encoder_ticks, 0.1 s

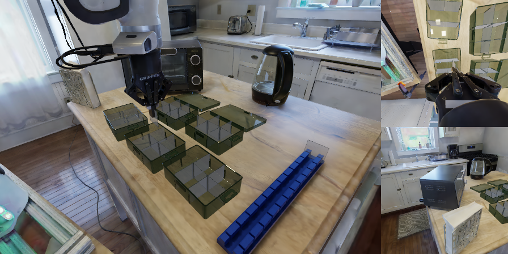R joints -58 -10 29 -149 8 138 78, 366 -209 123, -3 0 -100, 92 -38 -3, 2. Camera 9 -560 384, 71 45 -54, 52 -85 -4
1389,1929,2378,348,2139,3620,2933,2

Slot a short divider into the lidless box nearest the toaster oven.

1442,1904,2391,327,2172,3631,2984,0
